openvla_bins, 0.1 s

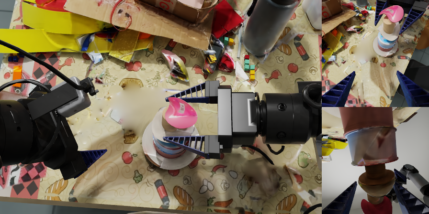R 16 22 719, -98 2 18, -6 90 -44, 74. L -116 36 684, 58 -2 82, 44 85 -29, 87. Camera 835, 0 -32 -95

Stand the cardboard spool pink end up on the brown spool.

132 128 127 128 128 128 230 128 128 128 128 128 128 217
